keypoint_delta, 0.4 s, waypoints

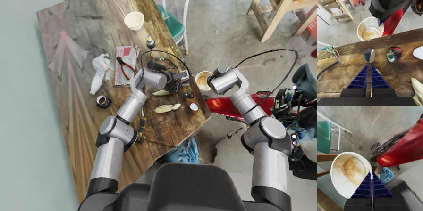R 231 919 429, 7 92 39, 72 23 -66, 5. L 29 848 421, 50 82 28, 21 20 -96, 12. Camera 862, -10 94 33, 99 11 0

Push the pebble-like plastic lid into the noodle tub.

R478500493501501497495499503 L533506497508487527511483517
